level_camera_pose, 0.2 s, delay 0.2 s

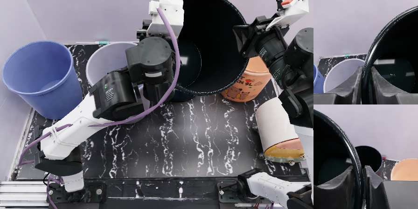R 207 422 469, -32 -4 95, 94 8 32, 14. L -6 403 430, -2 -3 100, 99 12 2, 13. Camera 958, 0 86 51, 100 0 0
R552606367468496595594508532014 L498601358498497600599512502013

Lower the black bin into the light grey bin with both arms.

R536597372465490593593509536000 L483592360498493600599511503000
